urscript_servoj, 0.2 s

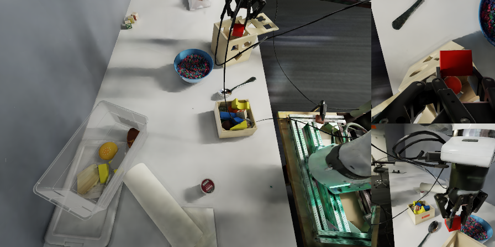R joints -27 12 -29 -103 11 110 39, 470 368 202, -10 2 -100, 14 99 0, 39. Camera -180 526 627, 45 5 -89, 6 -100 -2
servoj([-0.4733, 0.2117, -0.5048, -1.7937, 0.1934, 1.9122, 0.6793])
rq_move(142)

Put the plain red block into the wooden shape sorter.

servoj([-0.5271, 0.3309, -0.5200, -1.6475, 0.2788, 1.8496, 0.7594])
rq_move(254)
